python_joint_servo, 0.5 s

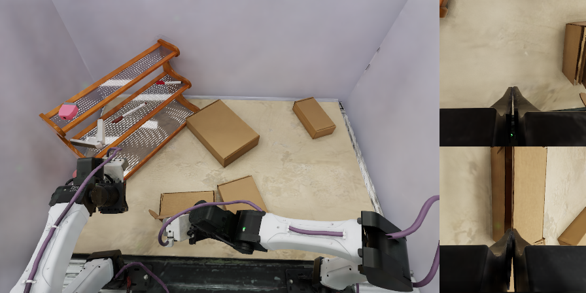R joints 75 86 57 -15 10 -35, 151 66 123, 34 64 -69, 86 8 50, 1. L joints 7 55 41 -52 10 4, 189 304 94, 41 -12 -91, -1 -99 13, 0. Camera -89 -3 856, 56 1 -83, 3 -100 0
right.servo_j([1.306, 1.509, 0.991, -0.254, 0.168, -0.614])
right.gripper.move(0.001)
left.servo_j([0.129, 0.954, 0.715, -0.914, 0.171, 0.062])
left.gripper.move(0.000)

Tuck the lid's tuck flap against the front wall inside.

right.servo_j([1.444, 1.501, 0.829, 0.114, 0.400, -0.715])
right.gripper.move(0.000)
left.servo_j([0.133, 0.959, 0.724, -0.927, 0.185, 0.065])
